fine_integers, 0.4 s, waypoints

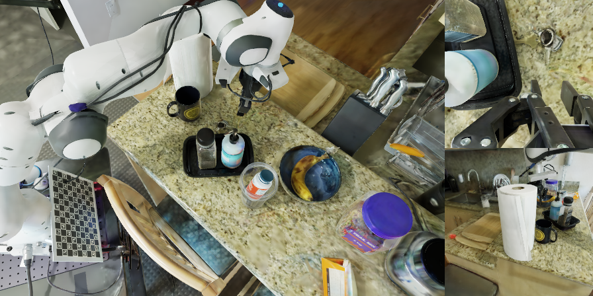R 682 117 121, -20 -4 -98, 43 90 -12, 28. Camera 460 -380 887, 15 44 -89, 96 -27 2
68181,11711,12068,-6650,-28731,1249,2813

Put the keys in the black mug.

66639,12628,4226,-7272,-28433,945,2803
